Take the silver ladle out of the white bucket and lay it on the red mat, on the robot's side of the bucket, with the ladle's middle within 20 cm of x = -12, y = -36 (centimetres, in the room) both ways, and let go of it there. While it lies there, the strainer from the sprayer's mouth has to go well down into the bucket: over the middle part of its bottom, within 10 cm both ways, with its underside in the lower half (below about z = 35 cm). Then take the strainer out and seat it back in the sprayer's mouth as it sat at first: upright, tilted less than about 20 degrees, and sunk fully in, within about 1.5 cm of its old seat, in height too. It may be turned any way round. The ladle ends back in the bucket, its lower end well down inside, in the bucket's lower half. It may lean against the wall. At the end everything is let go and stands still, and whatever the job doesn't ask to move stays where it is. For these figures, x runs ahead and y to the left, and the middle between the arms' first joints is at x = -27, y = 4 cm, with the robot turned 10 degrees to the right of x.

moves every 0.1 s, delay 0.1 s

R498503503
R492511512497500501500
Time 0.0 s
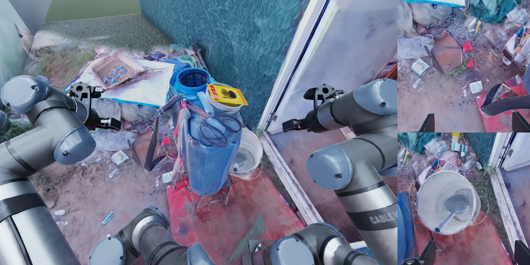C550 R593620361500588548600499503088 L416622359503588548600498498087

R484524524495501502500
R474541539491501503500
R465561553487502505500
R458581564484502506500
R454602570481503508500
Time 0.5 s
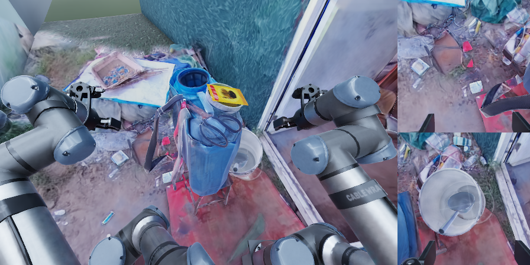C550 R587629369498591542600502502088 L416622359503588548600498498087

R464585555484503506500
R463600554482503507500
R464615551481504507500
R472595539485503506500
R471612537483505507500
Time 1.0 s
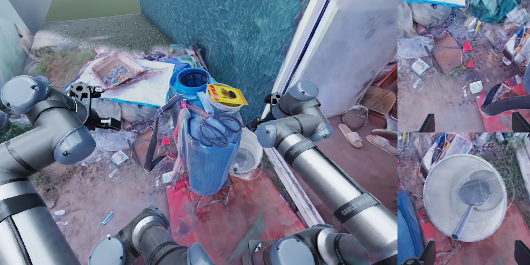C550 R575661389491597523599510498088 L416622359503588548600498498087

R472626531481506508500
R479603523484505506500
R480617517483505507500
R482624510482506507500
R486599505486505506500
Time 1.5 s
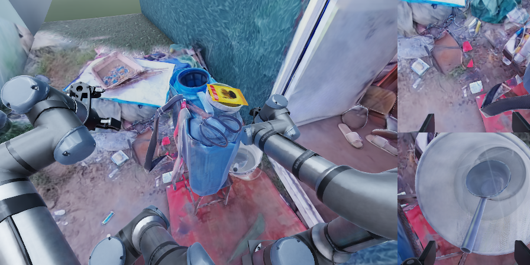C550 R568695398484598507598517490088 L416622359503588548600498498087

R488605500485505506500
R490603494485506506500
R491602490485506506500
R493592487487505505500
R495571488490504504500
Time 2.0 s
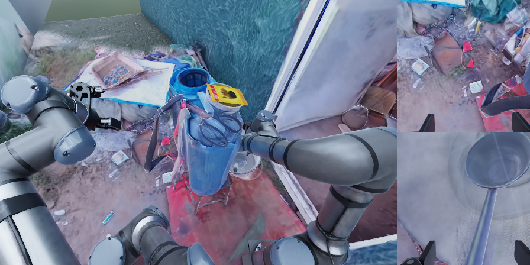C550 R565726397477597493596521482088 L416622359503588548600498498087

R497547491493503503500
R499527494496502502500
R500514496
R500507498
R500504499
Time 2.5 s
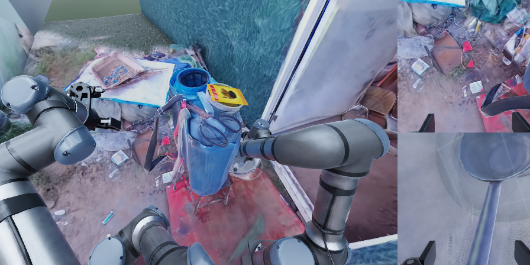C550 R564737395474596488595523478088 L416622359503588548600498498087

R500502499
hold
hold
hold
hold
R501505499493501497470
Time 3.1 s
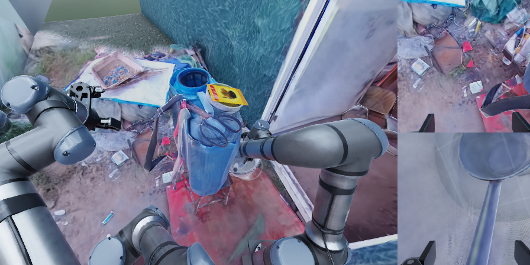C550 R564738395474596488595523478088 L416622359503588548600498498087

R501509497486503495470
R502514495480504493470
R503517494476505492490
R503518493474506492485
R503519492473506491500
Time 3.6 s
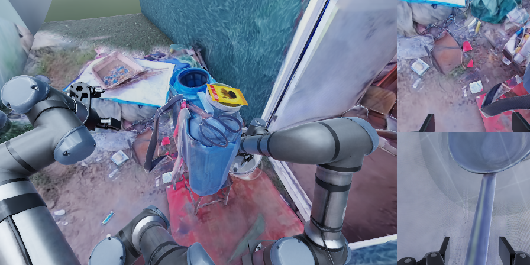C550 R565742393478594472595514471058 L416622359503588548600498498087

R502518491477505493500
R500516491481504494500
R499515491486503495500
R498513491489502496500
R498512492491502497500
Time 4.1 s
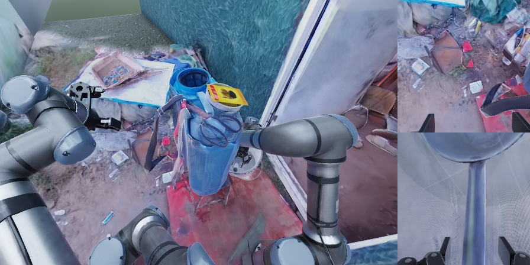C550 R565747390482587454594501465058 L416622359503588548600498498087

R497511492493502498500
R497509494494501498500
R498508494495501499500
R498506496496501499500
R498505497497501499500
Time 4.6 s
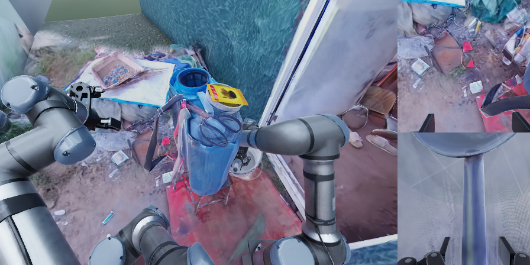C550 R564750388482584448593497464058 L416622359503588548600498498087

R499503498498500499460
R499502499498500499460
R499501500499500500460
hold
R500500500500500500460
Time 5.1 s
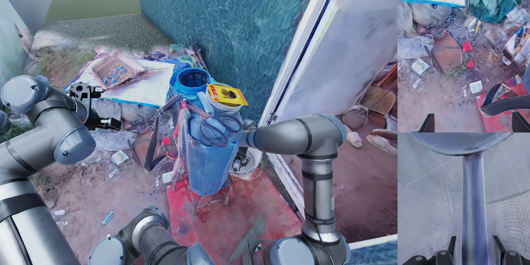C550 R564751388483583447593496463028 L416622359503588548600498498087

R500500500500500500472
R500500500500500500473
R500500500500500500473
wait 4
R499494501
R499488502
R498482503
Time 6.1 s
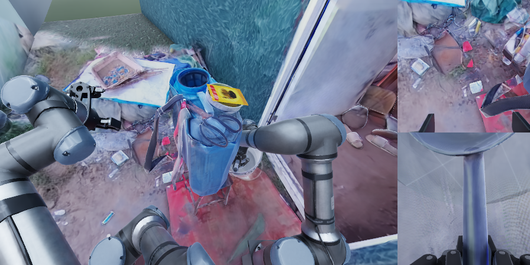C550 R564751388483582446593496463028 L416622359503588548600498498087

R498482504
R498485504
R498490503
R499494502
R499496501
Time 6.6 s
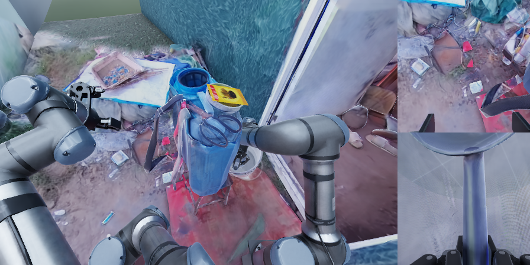C550 R564747388483582446593495463028 L416622359503588548600498498087

R499497501
R499498501
hold
hold
hold
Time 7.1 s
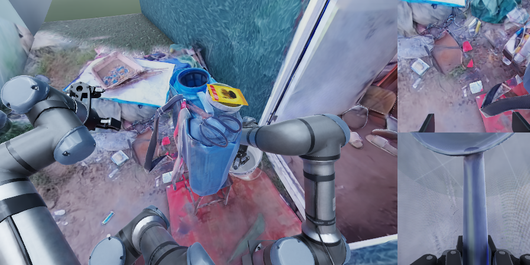C550 R563746389482583447593496463028 L416622359503588548600498498087

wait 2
R501491498500499501490
R502466491499495504490
R503431479499490508490
R506395463498485513490
R510367446497481517490
R509390453498484514490
R512383442498483515490
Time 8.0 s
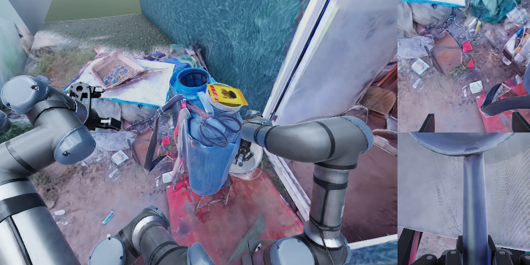C550 R564719380481580443597506476028 L416622359503588548600498498087

R513386435498483516490
R511411447498487512490
R511417445498488512490
R509437455498491510490
R507456467499494507490
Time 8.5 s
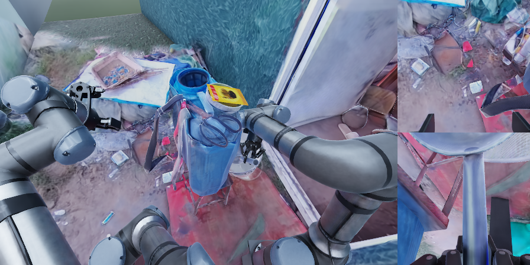C550 R567690364478576439598519490028 L416622359503588548600498498087

R505473479499496505490
R503486488500498502490
R502494494
R501498496
R501499498
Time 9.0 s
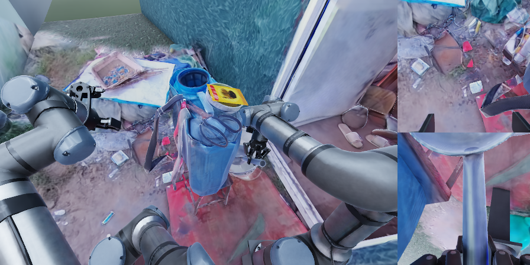C550 R567684359477576439597523493028 L416622359503588548600498498087

hold
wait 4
R501501500500499501490
R505503500501498503490
R510505500504496505490
R518509500507494508490
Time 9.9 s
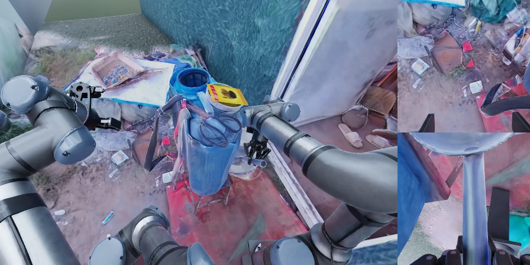C550 R568684358477576439597524494028 L416622359503588548600498498087

R525512499510491511490
R533514498514489513490
R539516497517486515490
R545518495519483517490
R550520493522481517490
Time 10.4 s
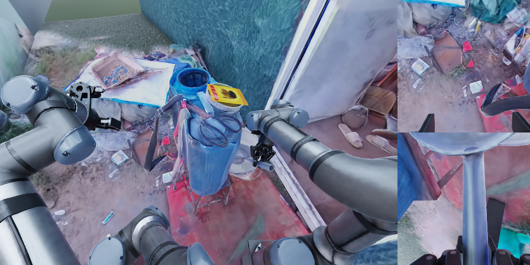C550 R577688357474580446593536509028 L416622359503588548600498498087

R554522490524479517490
R557523488526477517490
R559524485528475515490
R559524482529473514490
R559523479529472511490
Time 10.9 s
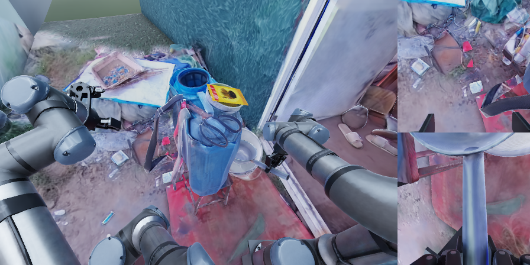C550 R594695353471588462580544541028 L416622359503588548600498498087

R559522477529472509490
R557522475528472507490
R555521473527472505490
R551519472526473502490
R548518471524474500490
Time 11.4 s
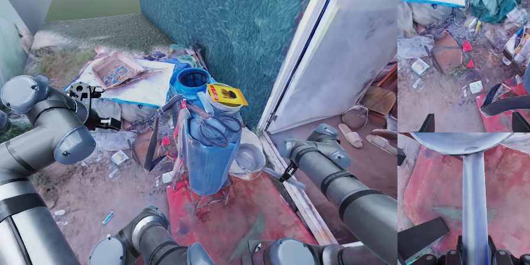C550 R610701345472594481560532573028 L416622359503588548600498498087

R543516472522476499490
R538514473520478498490
R533512475517480497490
R528510478514483497490
R522508482511486497490
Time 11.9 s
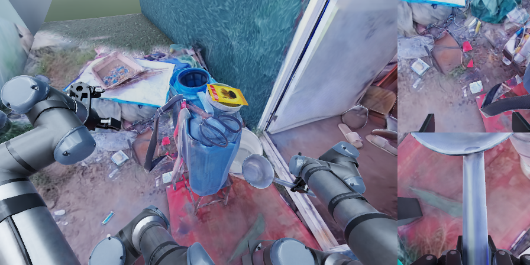C550 R621706338477597494542515589028 L416622359503588548600498498087

R516505487508490497490
R510503492505494498490
R506501496503497499490
R503501498
hold
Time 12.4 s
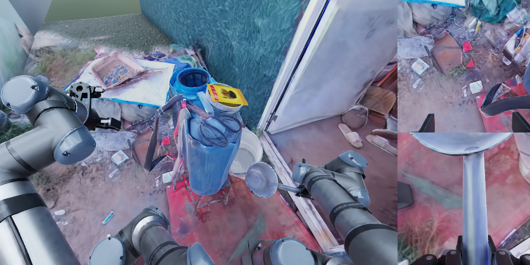C550 R626707333480598500533507594028 L416622359503588548600498498087

hold
hold
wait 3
R500502502
R502508506500498500490
R505519513501495500490
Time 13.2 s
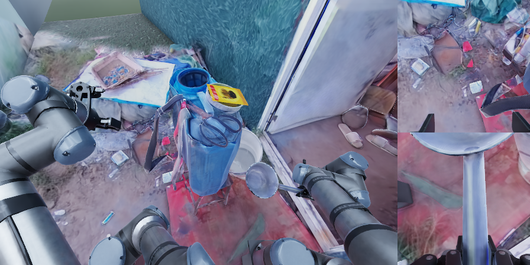C550 R626708334480598500533506594028 L416622359503588548600498498087

R508533520501492501490
R511548526501489502490
R513563530501487502490
R514578531501485503490
R514591529502483503490
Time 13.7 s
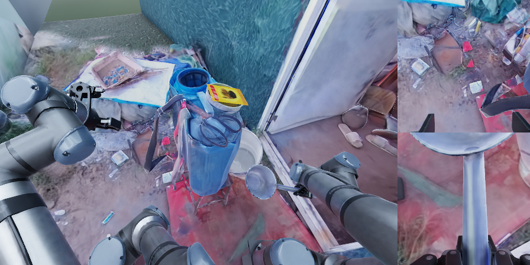C550 R629718339478598500525506597028 L416622359503588548600498498087

R513603524502481503490
R512612517502480504490
R509618507502480504490
R505620498502480504490
R501618488503481504490
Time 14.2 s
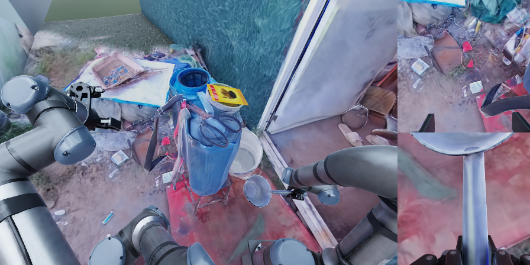C550 R633752346475597497504504600028 L416622359503588548600498498087

R498612481503482504490
R495602475503484504490
R494588473502486503490
R493571474502489503490
R494552479501492502490
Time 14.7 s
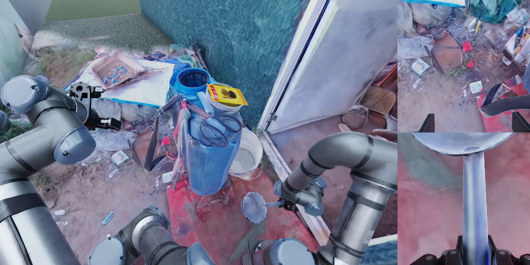C550 R632781341472596495488501599028 L416622359503588548600498498087

R496534486501494501490
R497520492500497501490
R499511496
R499505498
R500503499
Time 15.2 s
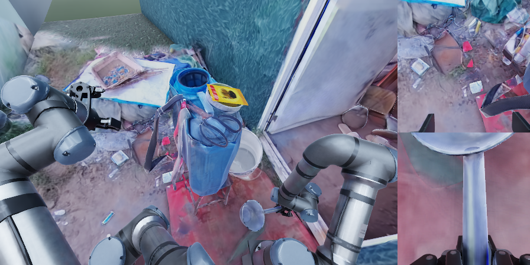C550 R631791337471596495482500598028 L416622359503588548600498498087

hold
hold
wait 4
R499505500
R499510500
R498513500
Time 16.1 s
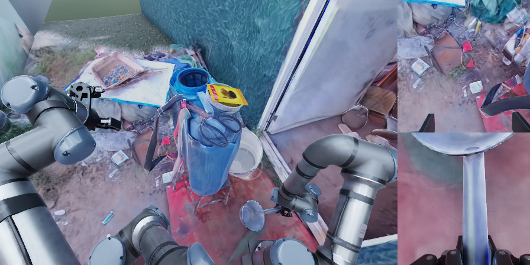C550 R631792337471596494482501598028 L416622359503588548600498498087

R498513501
R498512501
R499510501
R499508501
R499505501500501500525
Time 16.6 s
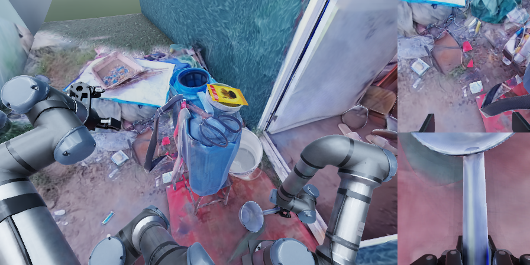C550 R630796337471596494482501598028 L416622359503588548600498498087

R500503501500501500525
R500501501500501500525
R500500501500500500525
R500500501500500500518
hold
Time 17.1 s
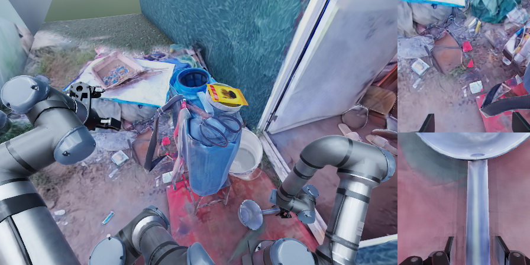C550 R630797337471595494483501598053 L416622359503588548600498498087

hold
hold
hold
hold
hold
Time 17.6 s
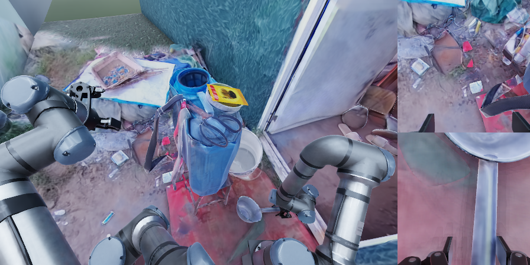C550 R630797337471595494483501598052 L416622359503588548600498498087

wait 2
R501494500
R502488500
R503482501
R504478501
R504476501
R504476500
R503481500
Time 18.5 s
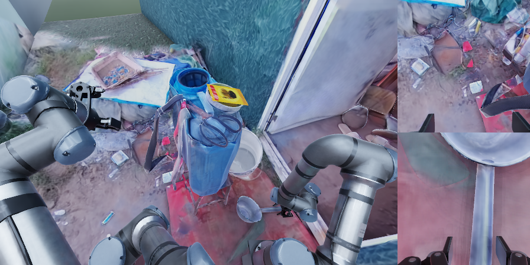C550 R631792337471595494483501598052 L416622359503588548600498498087

R502487500
R501493500
R501496500
R501498500
hold
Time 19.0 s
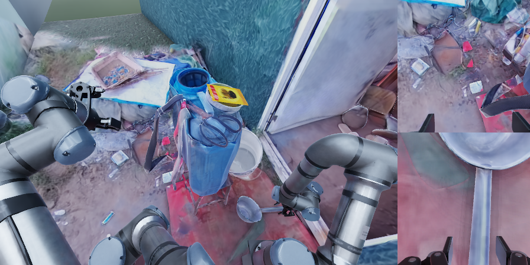C550 R631788337471595494483501598052 L416622359503588548600498498087

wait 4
R500500502
R501496510500502499500
R503491523500504499500
R505483539500507497500
R506473556500510496500
R506462573500513495500
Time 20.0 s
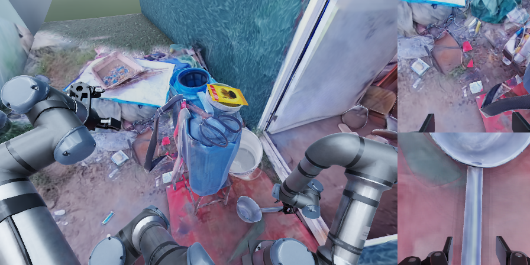C550 R633785343472596495486501599052 L416622359503588548600498498087

R505449587500516495500
R501435600501519495500
R496419609501522495500
R495433586501517496500
R489420590502519496500
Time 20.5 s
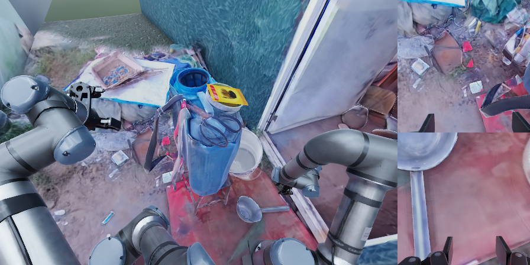C550 R635768371477597500505501600052 L416622359503588548600498498087

R483405592502520496500
R484421573502517497500
R477402579503519497500
R469384580503522498500
R473403563503518498500
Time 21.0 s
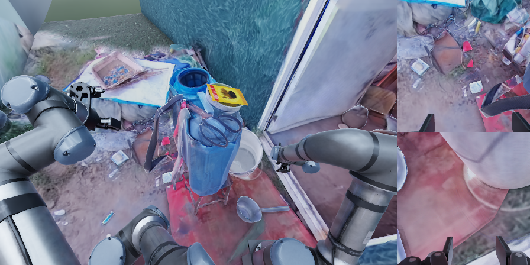C550 R631742395481598506524499597052 L416622359503588548600498498087

R465383564504520499500
R472411545503515499500
R464389546504518500500
R455367543504521501500
R462389533504518501500
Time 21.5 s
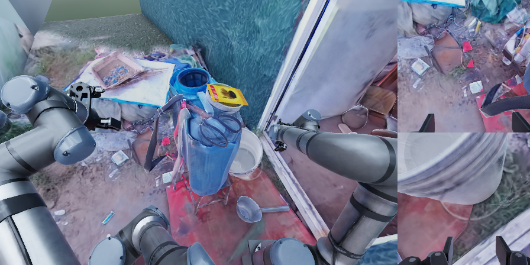C550 R623714411484598512540495591052 L416622359503588548600498498087

R454369527504520502500
R466403517503515502500
R459384511504518503500
R453367502505520504500
R461391499504516503500
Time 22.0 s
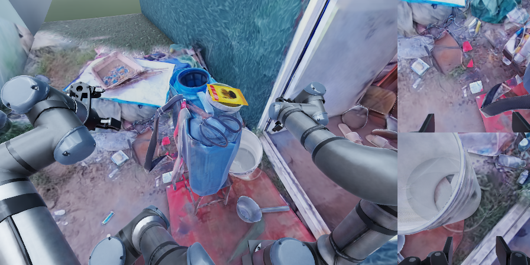C550 R611679420485597519557493582052 L416622359503588548600498498087

R457377490504518504500
R457372480504519505500
R466398481503515504500
R465392472504516505500
R467393465504516506500
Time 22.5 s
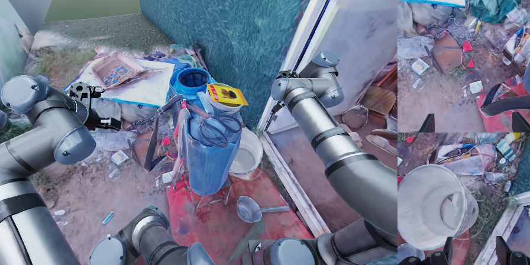C550 R599643417486596526572492569052 L416622359503588548600498498087

R467392458504516507500
R470396455504516507500
R475409455503514506500
R481426460503512505500
R486446470502508504500
